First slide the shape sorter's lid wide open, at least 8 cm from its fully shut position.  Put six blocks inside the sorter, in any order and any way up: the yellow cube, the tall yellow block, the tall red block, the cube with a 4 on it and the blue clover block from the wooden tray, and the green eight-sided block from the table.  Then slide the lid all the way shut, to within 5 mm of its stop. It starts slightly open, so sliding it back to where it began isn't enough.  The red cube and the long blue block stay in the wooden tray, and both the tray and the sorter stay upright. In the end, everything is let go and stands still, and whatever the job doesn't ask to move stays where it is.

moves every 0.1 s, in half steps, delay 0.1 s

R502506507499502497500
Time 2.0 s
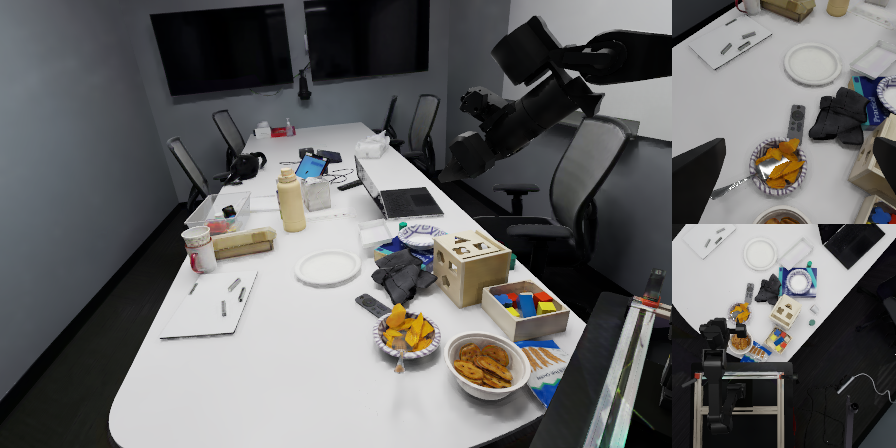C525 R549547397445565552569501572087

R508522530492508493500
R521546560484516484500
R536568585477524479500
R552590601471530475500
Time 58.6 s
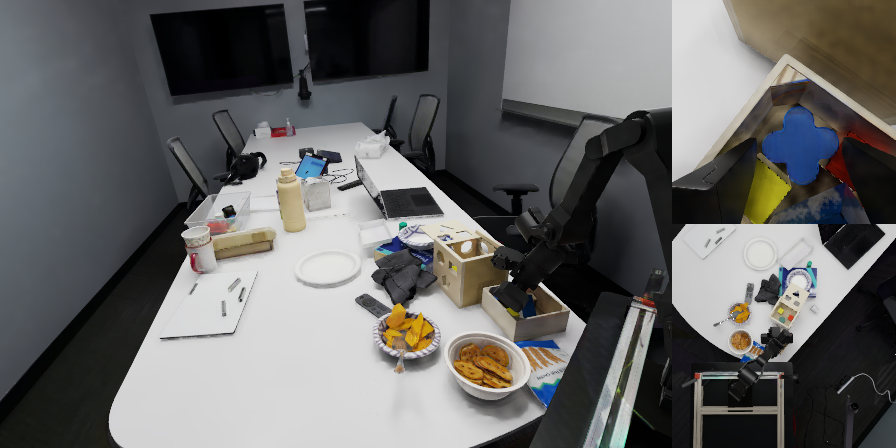C525 R592641428468589533568498574050

R500506500
R501504498498498499486
R501504498498500499486
R502502501498500499493
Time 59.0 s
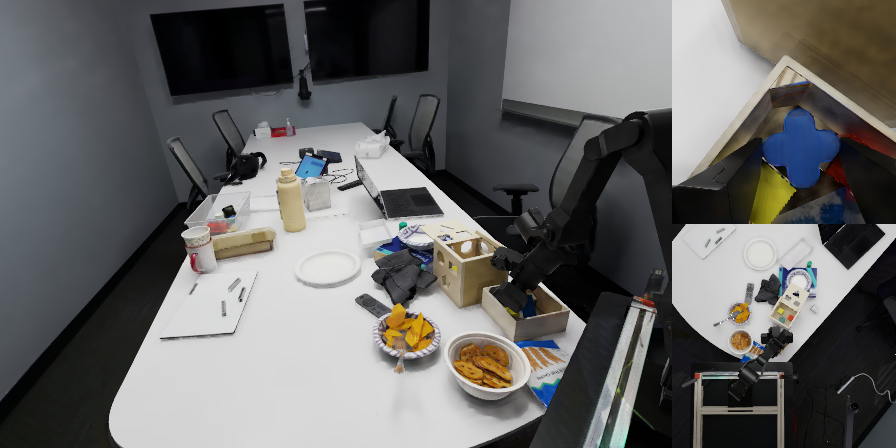C525 R592641428467589533568498574043

R501502498500500500494
R500502500500500500494
R501502498500500500494
R500488500500498500504
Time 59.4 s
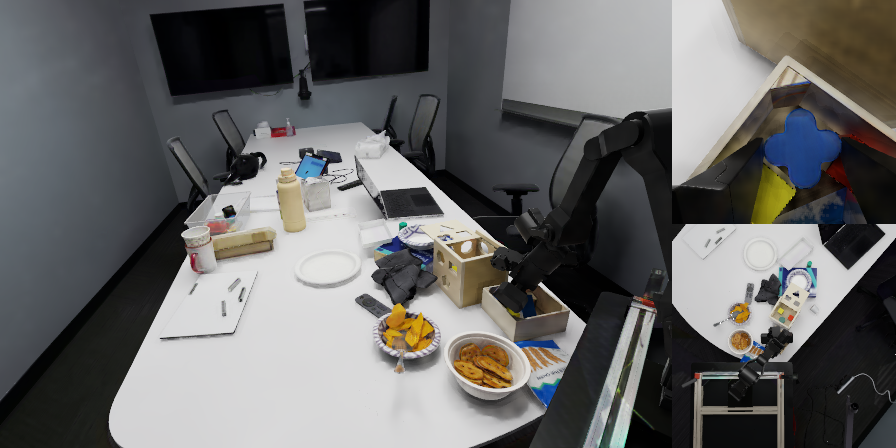C525 R592641428467589533567498574042

R501478498498496499500
R500470500500494500500
R499466504
R499466502500496500500
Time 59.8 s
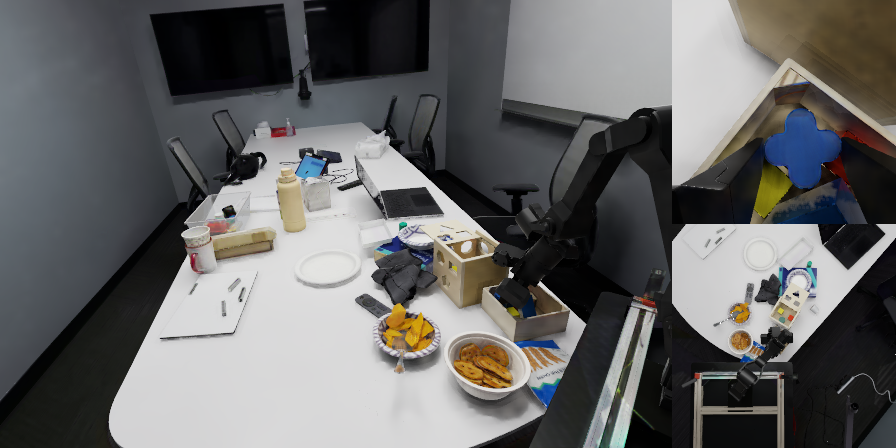C525 R592638428467589531566498575042

R497466501500494500500
R499468502
R499468504502494501500
R499478504
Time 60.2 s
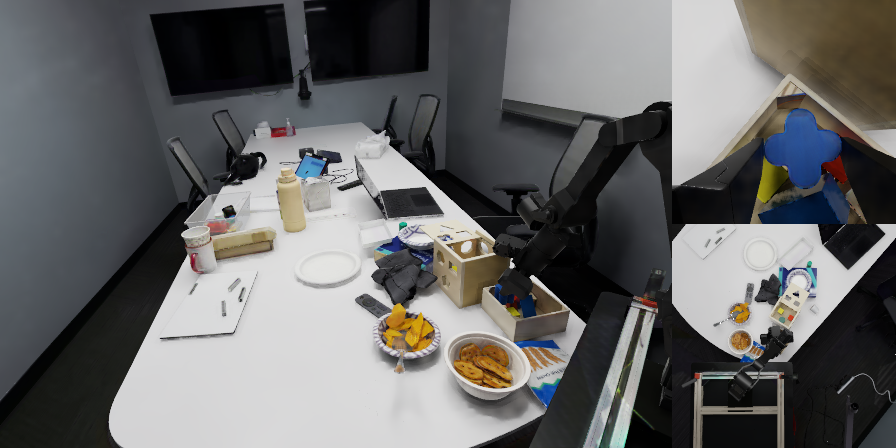C525 R592632428466589530563498577042

R498478499500490500500
R498474499501484498500
R499466502501482498500
R497468501501482498500
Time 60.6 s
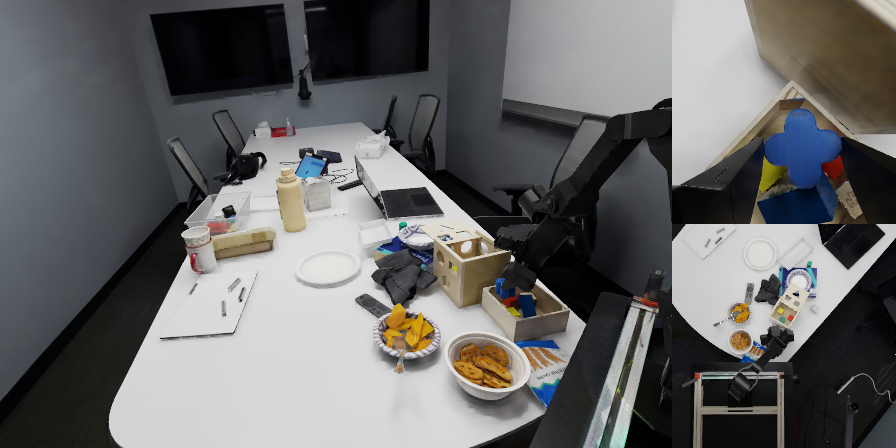C525 R592627427465590527557498582042

R499468502501480498500
R500468500501480498500
R500466500500480500500
R499466502501482498500
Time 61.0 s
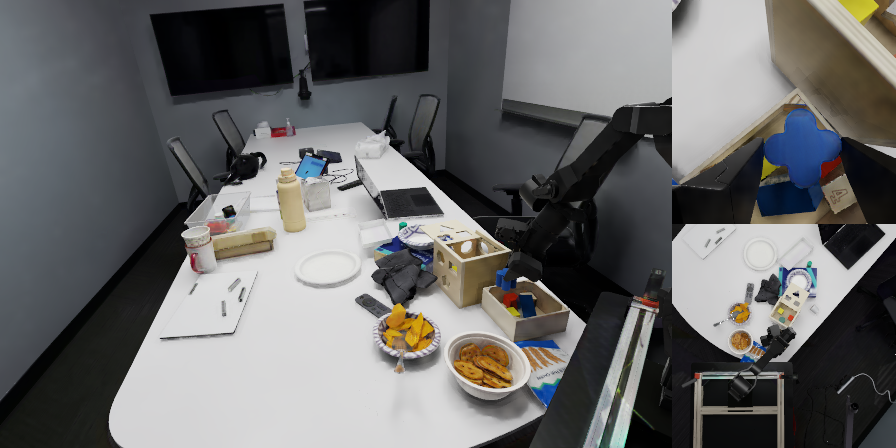C525 R592621427462590522546498589042

R499468502501480498500
R498466499501480498500
R499468497499482497500
R500468500501482498500
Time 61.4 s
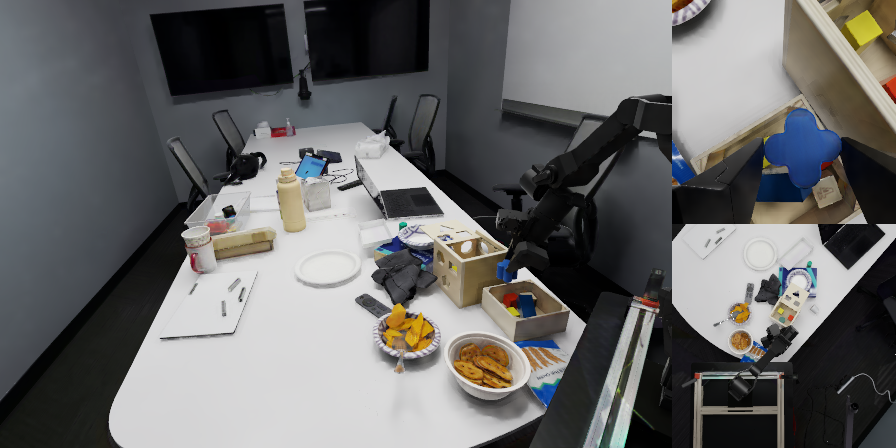C525 R592615427461591516533498594042

R497466501500480500500
R499466502500480500500
R500466500501480498500
R499470497501480498500
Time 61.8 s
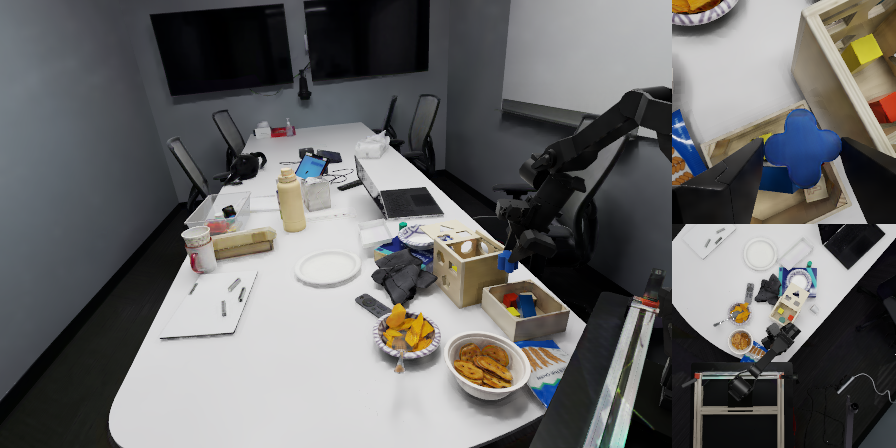C525 R592609428460591511521498598042

R500474500501486498500
R498480499500488500500
R499488502
R499496502
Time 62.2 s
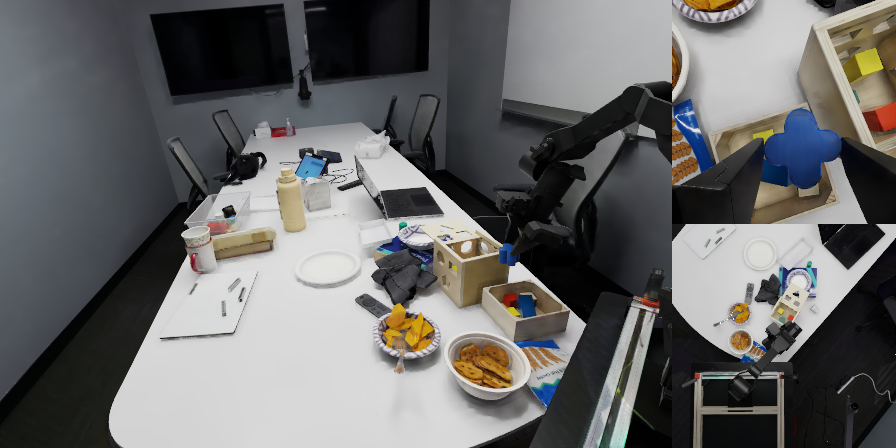C525 R592604427460591507511498599042

hold
hold
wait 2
R498496506
R490494522
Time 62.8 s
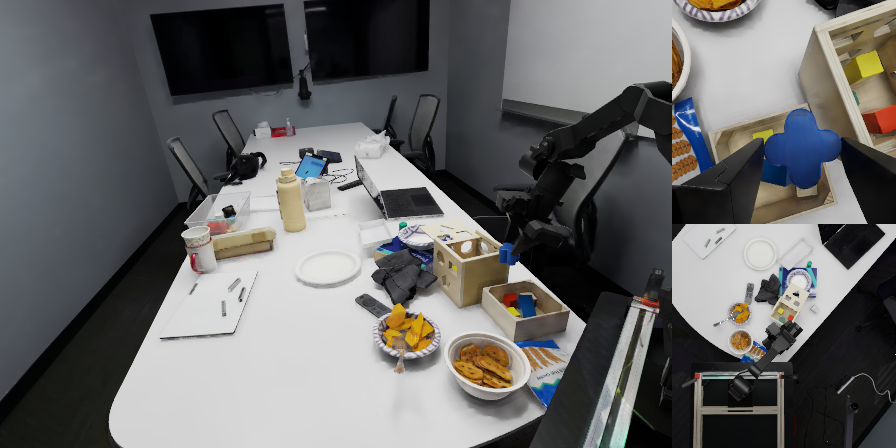C525 R592604428460591506510497599042

R477492541500498500500
R468492555502496501500
R461492565502494501500
R455492569502494501500
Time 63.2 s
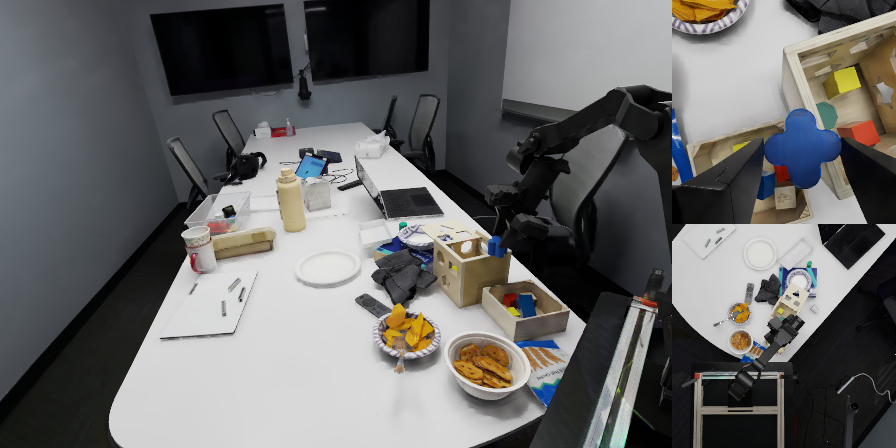C525 R587603436459591506508497600042

R450494570502494501500
R450500563504494501500
R451504555502494501500
R455506544502496501500
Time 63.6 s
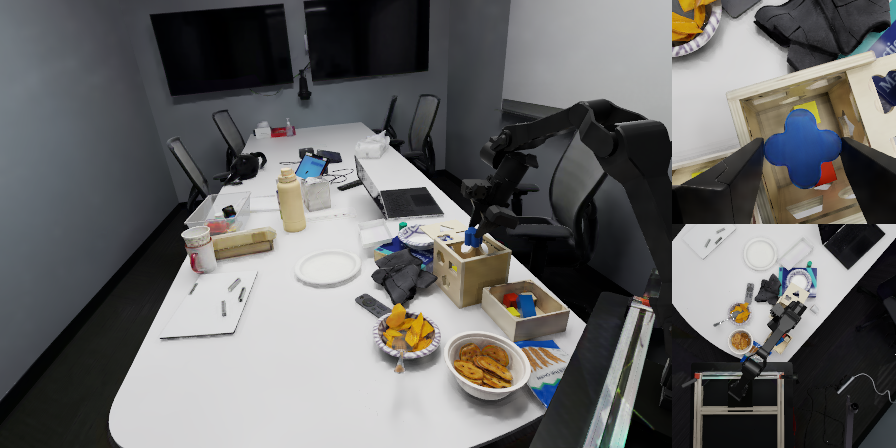C525 R578603450458591506504495600042

R466504531502496501500
R479504518
R491502507
R498502499
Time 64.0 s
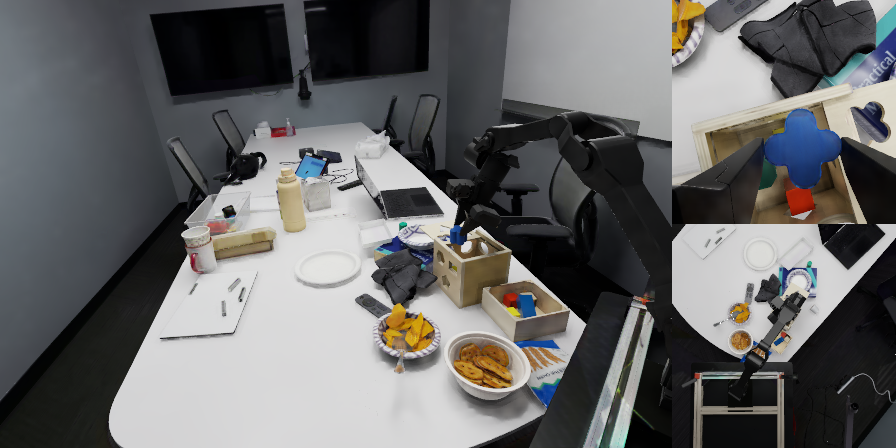C525 R572604455458591506502495600042

hold
hold
hold
hold
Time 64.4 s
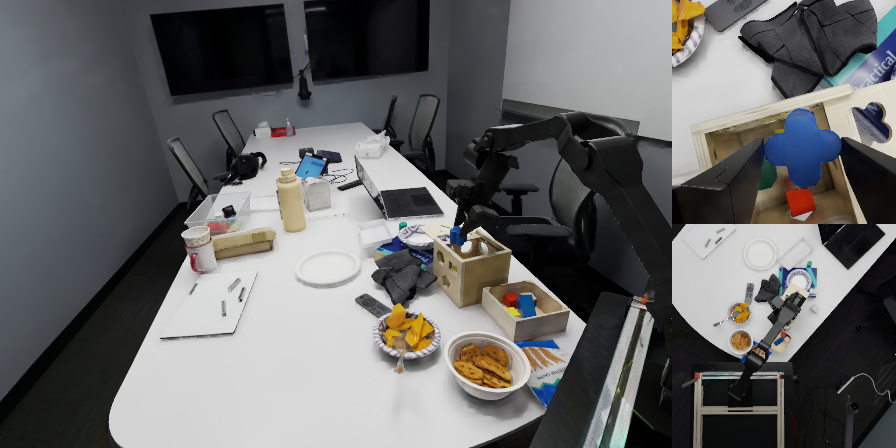C525 R572604455458591506502495600042

R502512501
R500524500
R500530500
R500532500
R500530500
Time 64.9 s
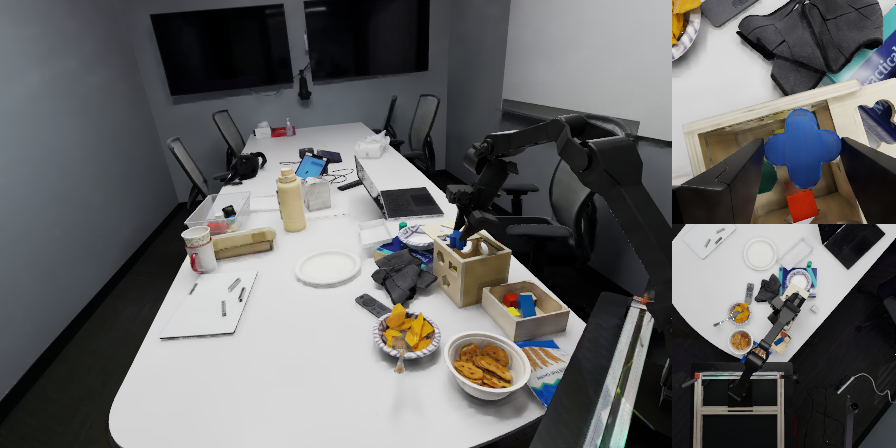C525 R572608455458591506502495600042

R500532500
R498530499
R498532499
R500520500
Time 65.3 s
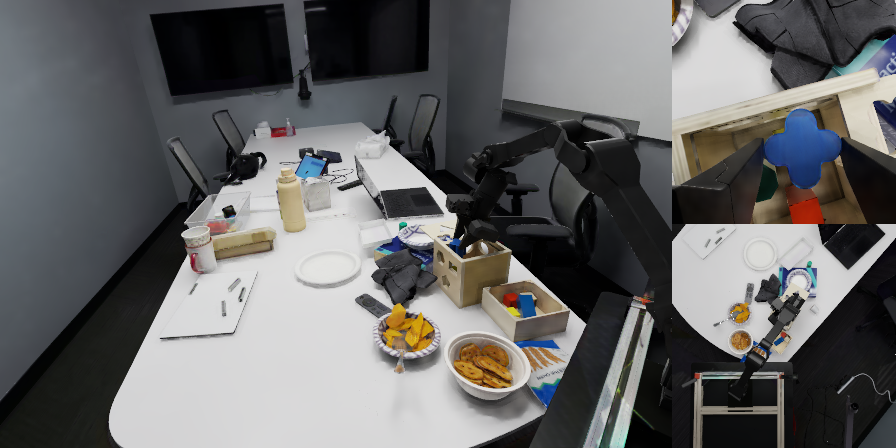C525 R572614455458591506502495600042

R500520500
R500524500499500502500
R500528500
R500528500
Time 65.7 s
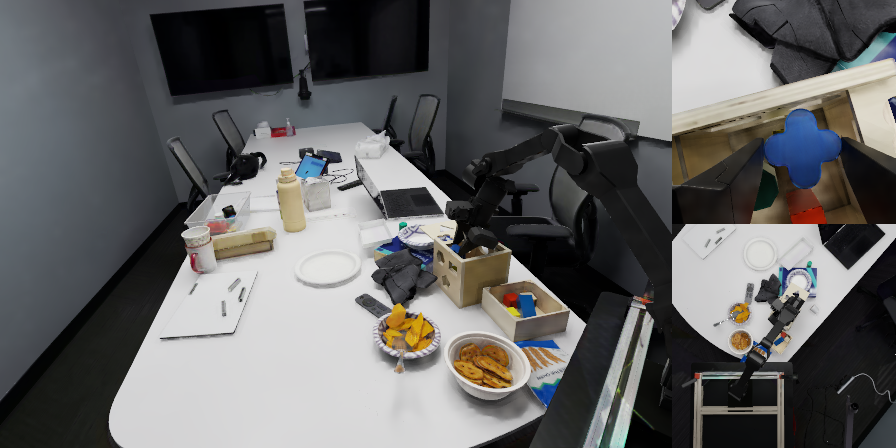C525 R572619455458590506502495600042

R500522500
R500514500
R500510500
R500508500
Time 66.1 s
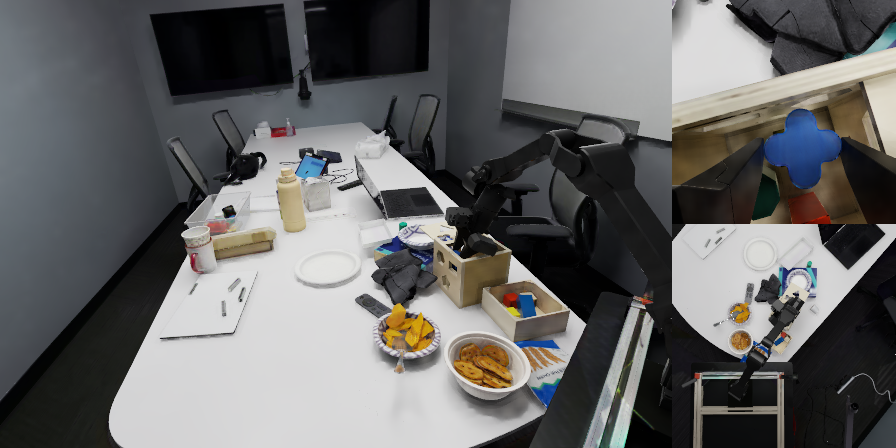C525 R572623455457590506502495600042

R500506500
R500502500499500502514
R501502498499500502512
R501502498499500502507
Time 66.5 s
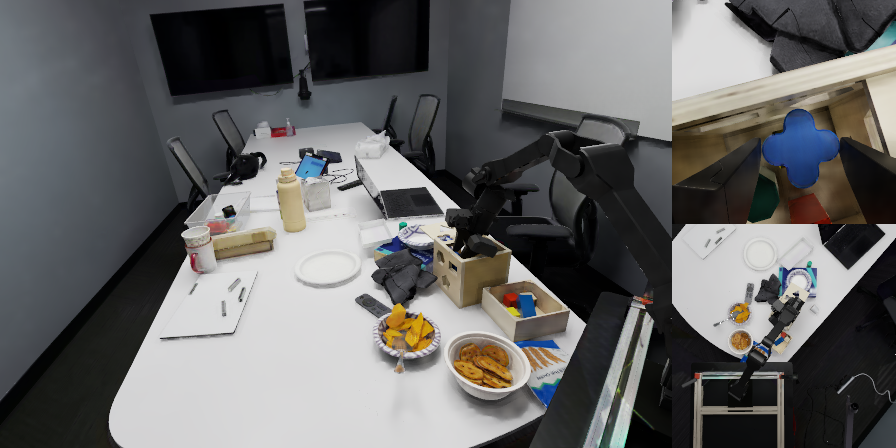C525 R572624455457590505502495600051

hold
hold
hold
hold
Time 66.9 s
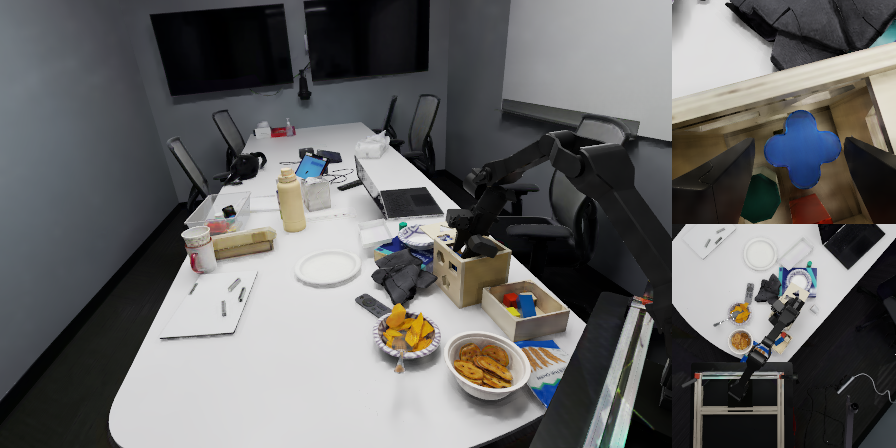C525 R572624455457590505502495600052

hold
R500488500501500498500
R500476500501498496500
R500470500504498495500
R498470499502498494500
R502472501508496484491
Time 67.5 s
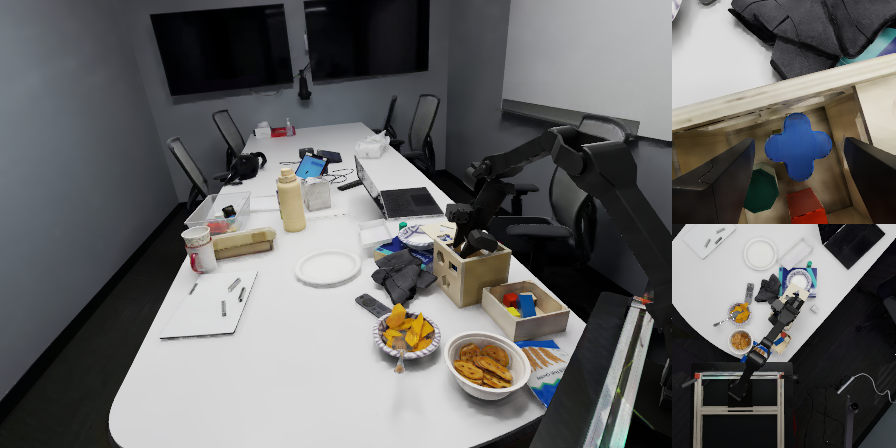C525 R572619455458591506501494600052

R502470501514490473491
R502482501512492479500
R501492503505496491500
hold
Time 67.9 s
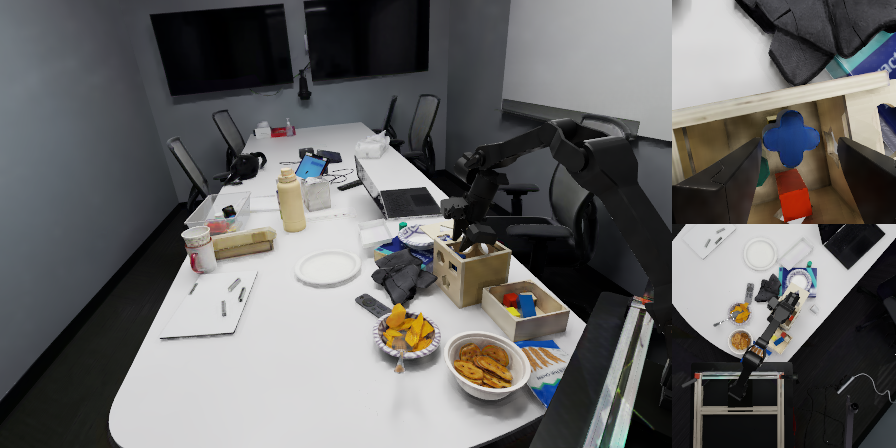C525 R572615455470595510494487599044

hold
hold
hold
R504498495
R512492485501500496500
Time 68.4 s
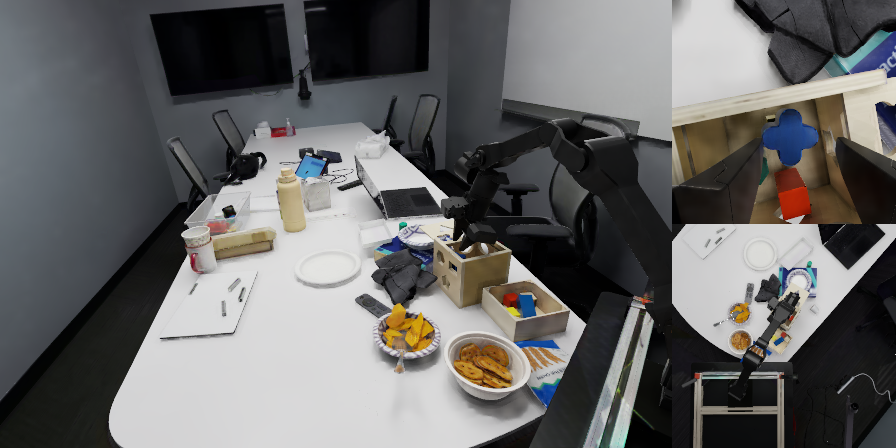C525 R572614455470595510495488599043

R521484471503498492500
R530476455506496489500
R539474442506496487500
R543476430507494486500
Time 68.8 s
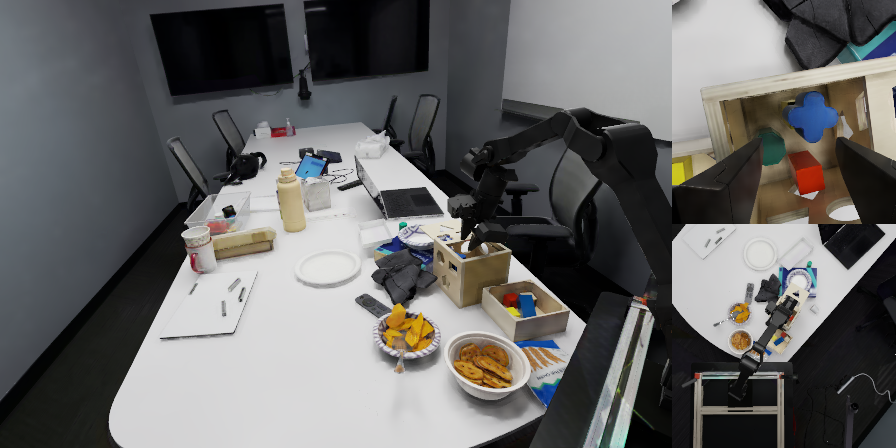C525 R576611448475596512492485599043

R548480422507494486500
R550484416506494483500
R549492415505494485500
R543496420505496487500
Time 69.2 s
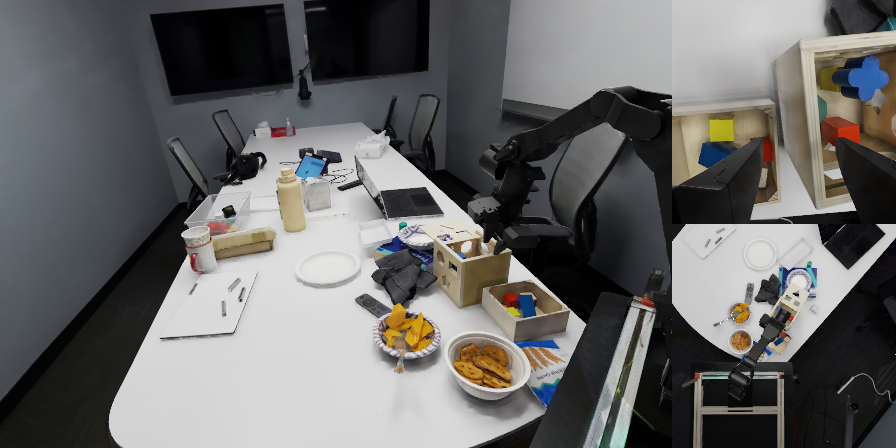C525 R586606432484597516486482597043

R538502428504496489500
R530502445503498491500
R518504466502498494500
R507502486
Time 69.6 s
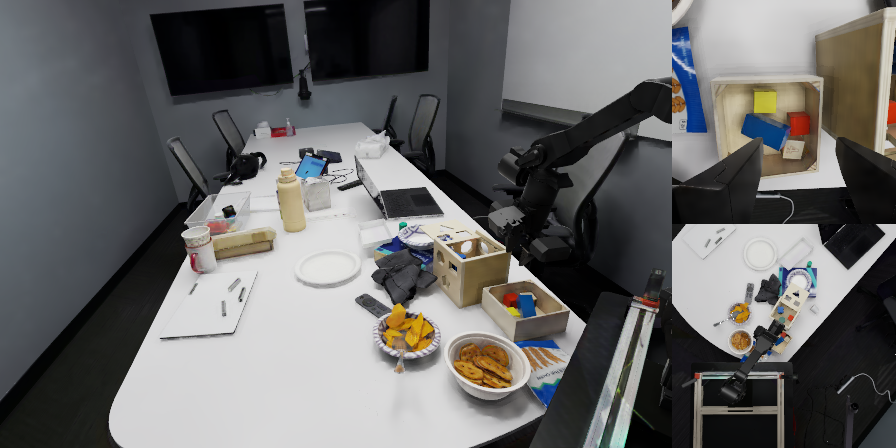C525 R592606420491598518483480596043

hold
hold
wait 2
R499514504
R499550510
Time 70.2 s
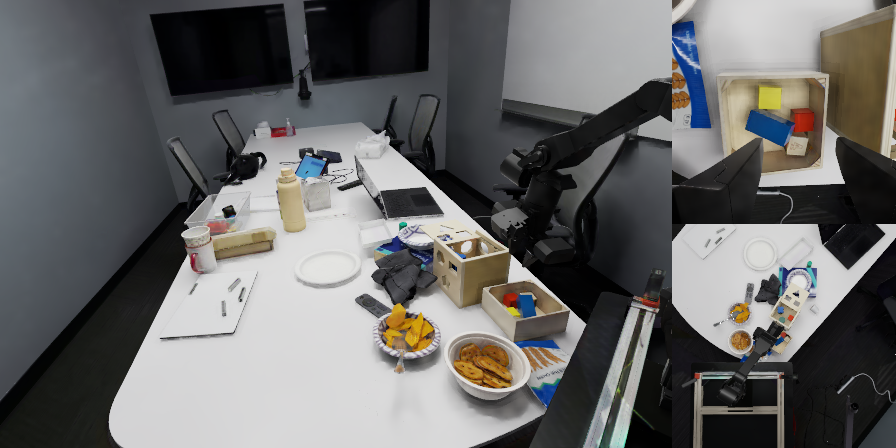C525 R593606419491598519482480596043

R499592510499498502500
R499612504501496503500
R501604496501496503500
R501570492
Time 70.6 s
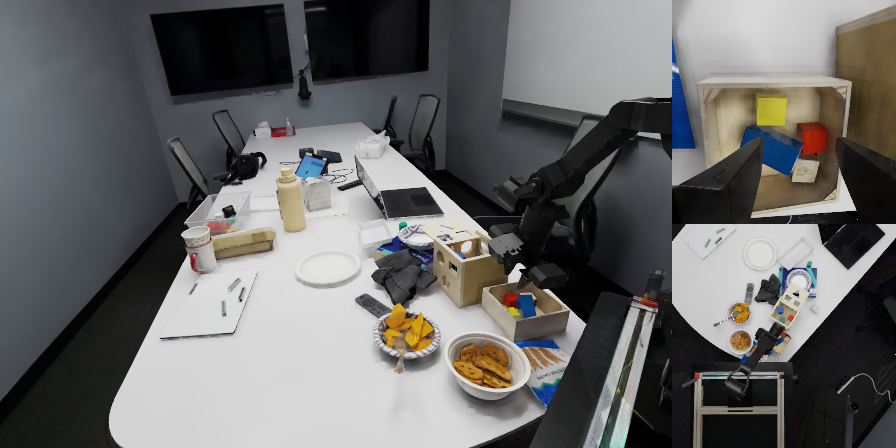C525 R593623420490598519480479596043

R501530496
R500506500
hold
hold
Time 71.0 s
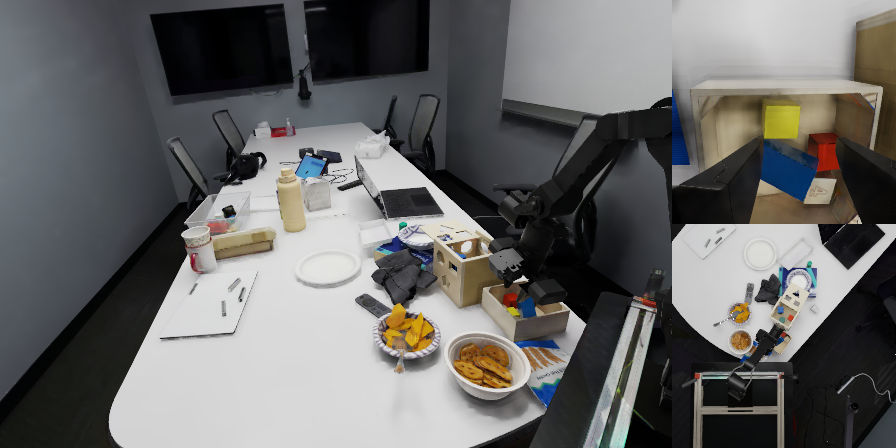C525 R593630419489598519480479596043

hold
R500512500
R500524500
R500532500
R499532502
R499530502
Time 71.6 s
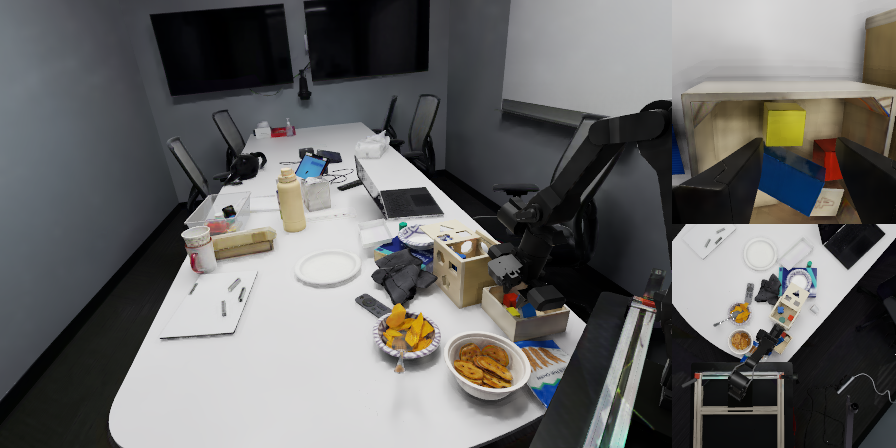C525 R593634419489598519480479596043

R500528500
R500530500
R500532500
R500520500
